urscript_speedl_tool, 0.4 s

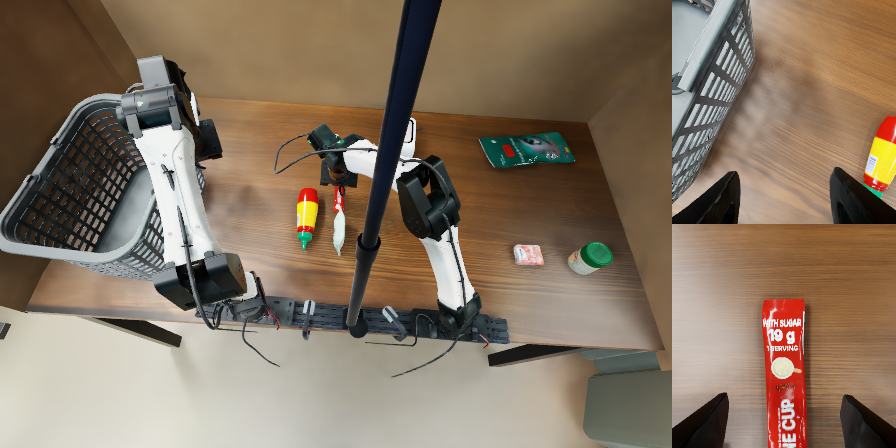R 30 821 587, 4 92 40, 100 -1 -7, 62. L -271 554 455, -15 89 43, 94 0 33, 46. Camera 881, 2 88 47, 100 -2 0

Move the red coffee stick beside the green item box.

speedl(in_tool([-0.056, 0.012, 0.056, 0.03, 0.00, -0.06]), a=5) # right
rq_move(103) # right
speedl(in_tool([0.000, 0.000, 0.000, 0.00, 0.00, 0.00]), a=5) # left
rq_move(140) # left
